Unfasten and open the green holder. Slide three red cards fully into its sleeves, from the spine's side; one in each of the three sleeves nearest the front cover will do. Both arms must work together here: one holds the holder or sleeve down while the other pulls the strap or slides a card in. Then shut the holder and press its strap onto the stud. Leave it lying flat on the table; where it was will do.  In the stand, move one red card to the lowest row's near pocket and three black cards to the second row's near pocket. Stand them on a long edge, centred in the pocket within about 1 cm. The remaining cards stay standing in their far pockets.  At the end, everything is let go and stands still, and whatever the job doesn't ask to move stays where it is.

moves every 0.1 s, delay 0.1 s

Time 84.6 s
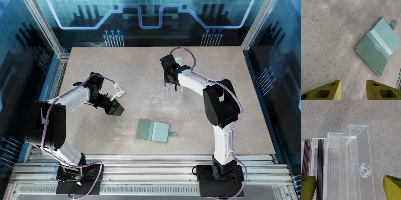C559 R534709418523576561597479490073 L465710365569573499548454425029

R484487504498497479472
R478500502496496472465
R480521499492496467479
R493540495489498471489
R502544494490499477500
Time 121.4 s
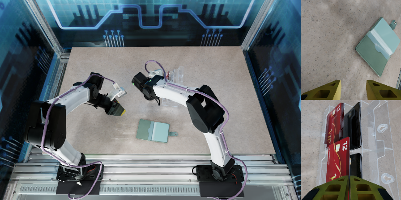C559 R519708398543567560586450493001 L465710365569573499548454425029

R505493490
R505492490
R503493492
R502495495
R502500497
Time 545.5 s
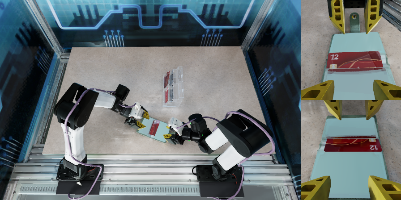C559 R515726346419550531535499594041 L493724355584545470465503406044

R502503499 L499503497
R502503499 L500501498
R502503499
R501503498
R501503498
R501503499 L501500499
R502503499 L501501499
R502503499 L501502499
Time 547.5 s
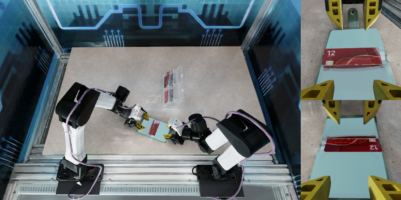C559 R515726346419550531535499594041 L493726355584546469465502406044

R502503499
R501503499 L501500499
R501503499 L501501499
R501503498
R502503499
R502503499
R502503499
R501503498
R501503499
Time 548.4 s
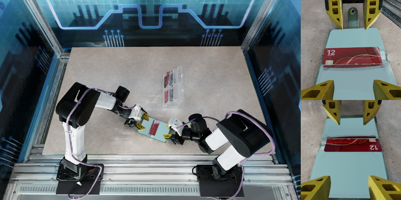C559 R515726346419550531535499594041 L493726355584545469465502406044

R502503499
R502503499
R502503499
R501503498 L500501500
R501503499
R501503499
R502503499
R502503499
R502503499
R501503499
R501503499
R501503499
R502503499 L499501500
R502503499 L500502500
R501503499
R501503499
R501503498 L499502501
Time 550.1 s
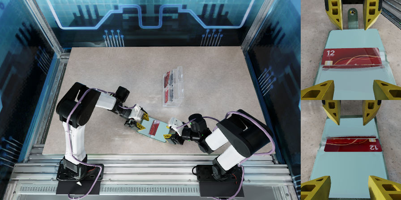C559 R515726346419550531535499594041 L493726354584545469465501406044

R502503499
R502503499
R502503499
R501503499
R501503499
R501503498 L501501500
R502503499 L502501500
R502503499 L503501499499500501500
R502503499 L503501499
R501503498 L503501499
R501503498 L503501499
R501503499 L503501499
R502503499 L502501500
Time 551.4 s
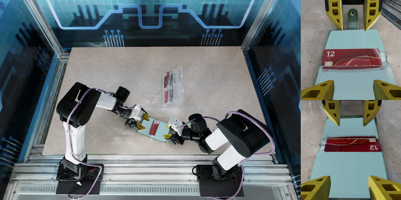C559 R515726346419550531535499594041 L493726354584544469465501406044

R502503499
R502503499
R502503499
R501503499
R501503499
R501503499
R502503499 L502500500
R502503499 L504499499
R502503499 L504500499
R501503498 L503500500
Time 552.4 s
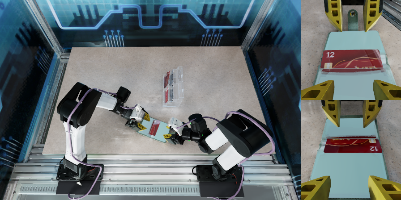C559 R515726346419550531535499594041 L494726354584544468465500406044

R501503499
R501503499
R502503499
R501503499
R501503498
R501503499
R502503499
R502503499 L501499500
R502503499 L503499499
R501503499 L503499499
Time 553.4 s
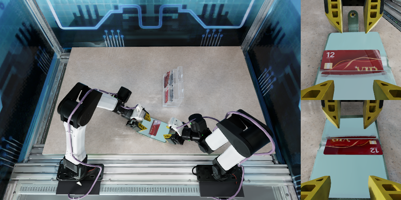C559 R515726346419550531535499594041 L495726354584544468465500406044

R501503499 L502499499
R501503498 L501499499
R502503499
R502503499
R502503499
R501503498
R501503498
R501503499 L501499498
R502503499 L502499498
R502503499 L503499497502500501500
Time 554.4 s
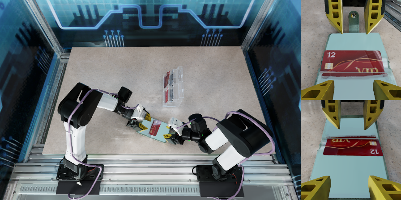C559 R515726346419550531535499594041 L496726354584544468465499406044

R502503499 L504499497
R502503499 L503499497
R501503499 L502499497
R501503498 L500499497
R501503499 L498499498
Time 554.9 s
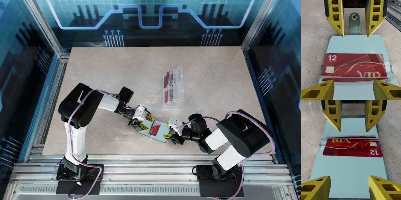C559 R515726346419550531535499594041 L497726354584544468465500406044

R502503499 L498499498
R502503499 L498499498
R501503499 L498499498
R501503498 L498499498
R501503499 L498499498
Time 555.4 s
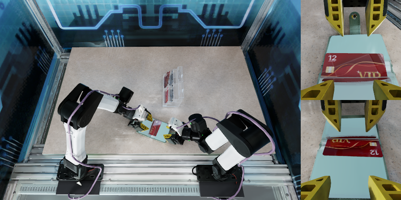C559 R515726346419550531535499594041 L497726354584545469465502406044

R502503499 L498499499
R502503499 L498499499
R502503499 L498499499
R501503499 L499499499
R501503498 L499499499
R501503499 L499499499
R502503499
R502503499
R501503499
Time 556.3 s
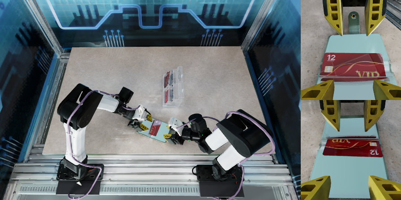C559 R515726346419550531535499594041 L497726353583546469465501406044

R501503498
R501503499
R502503499 L500496500
R502503499 L500494500
R501503499 L500491500499500499500
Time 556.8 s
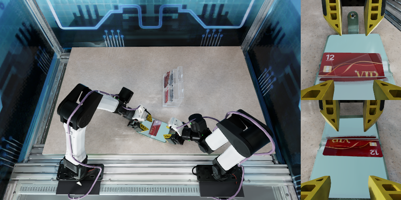C559 R515726346419550531535499594041 L497726353583546469465500406044

R501503498 L501489502
R501503499 L502489503
R502503499 L503489505502500497500
R502503499 L504490507503500497500
R502503499 L504490508504500496500
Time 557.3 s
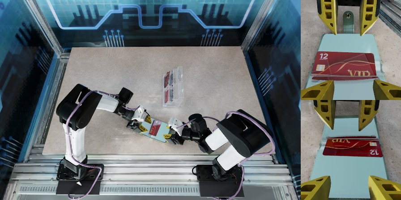C559 R515726346419550531535499594041 L496726351582547467465496407044

R501503498 L504490508504500496500
R501503498 L505490509504500496500
R501503499 L505490509504500496500
R502503499 L504491508504500496500
R502503499 L504492508503500497500
R502503499 L504493507503500497500
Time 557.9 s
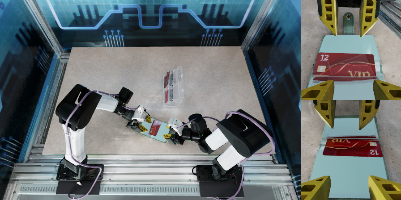C559 R515726346419550531535499594041 L496725351582547467465497407044

R501503499 L503495505502500497500
R501503498 L502497502
R501503498 L501498501
R502503499
R502503499
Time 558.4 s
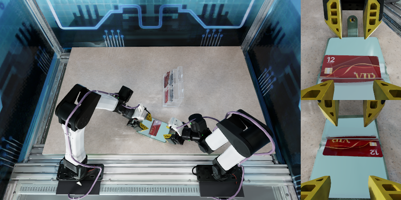C559 R515726346419550531535499594041 L496724353583546468465499406044

R502503499
R501503499 L502500499501500506516
R501503499 L503500499503500512516
R501503499 L503499499505500517524
R502503499 L502502497505499522516
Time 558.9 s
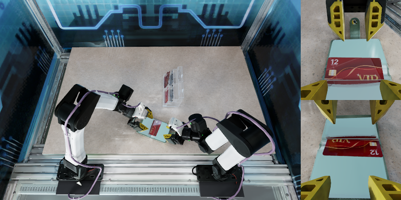C559 R515726346419550531535499594041 L498722354582548470465502406063

R502503499 L499507495504498525524
R501503499 L496512494503497527517
R501503498 L493513495501497522509
R501503499 L491513496500497517500
R502503499 L490512497499497513500
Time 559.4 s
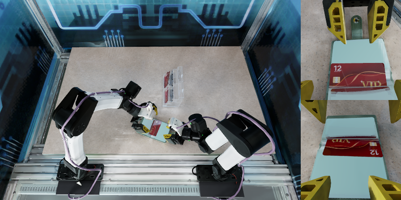C559 R515726346419550531535499594041 L500720354572564473463503407091

R502503499 L492510498498497510500
R502503499 L494508498499498508500
R501503499 L495507499499498507500
R501503498 L496506498499498506500
R501503498 L498504498499499504500
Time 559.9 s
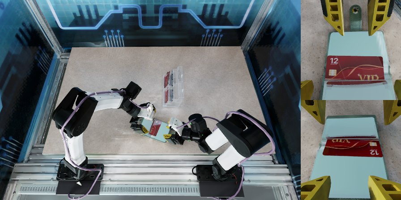C559 R515726346419550531535499594041 L498722354568569474465500406091

R502503499 L499502499
R502503499
R502503499
R501503498
R501503499
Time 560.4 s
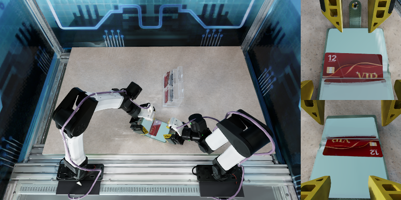C559 R515726346419550531535499594041 L498723353566571474465498406091

R501503499 L503501498
R502503499 L506502497501501499500
R502503499 L509503496
R502503499 L510504496
R501503499 L507505498502501499500
R501503498 L506506501
R501503498 L504508501
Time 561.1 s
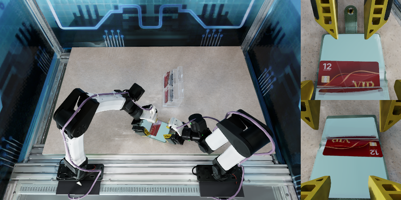C559 R515726346419550531535499594041 L500723351565571473464498407091

R502503499 L504510501
R502503499 L503513501
R502503499 L501513500
R501503498 L500513500
R501503498 L499514499
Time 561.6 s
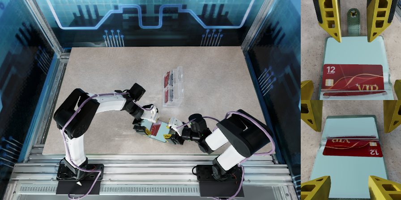C559 R515726346419550531535499594041 L502722352566570474464500407091

R501503499 L498514498
R502503499 L498514498
R502503499 L498514498
R502503499 L498514497
R502503499 L497511497
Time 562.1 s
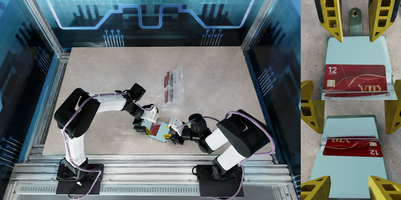C559 R515726346419550531535499594041 L502724352566570475464501407091

R501503499 L498506498
R501503498
R501503498
R502503499
R502503499
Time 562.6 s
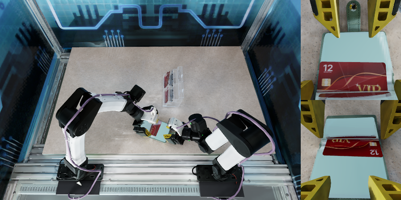C559 R515726346419550531535499594041 L501726351566571474464500407091

R502503499 L500501499
R501503499 L500502499
R501503499 L500503499
R501503499 L500503499
R502503499 L500502499
R502503499
R501503499
R501503498
